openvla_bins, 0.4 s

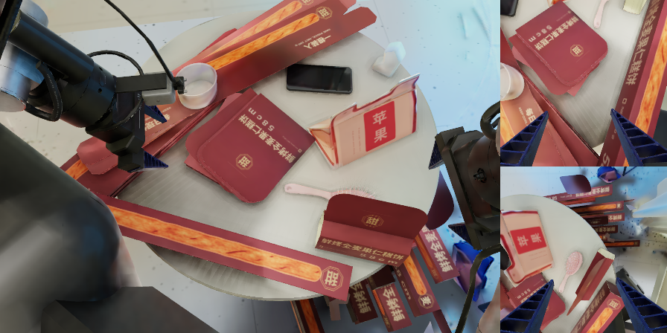R 277 41 588, 10 19 98, 23 95 -21, 85. L -147 -42 698, 49 31 81, 11 91 -41, 86. Camera 765, 0 -43 -90

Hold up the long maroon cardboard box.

137 140 127 118 117 158 209 131 158 122 123 126 153 210
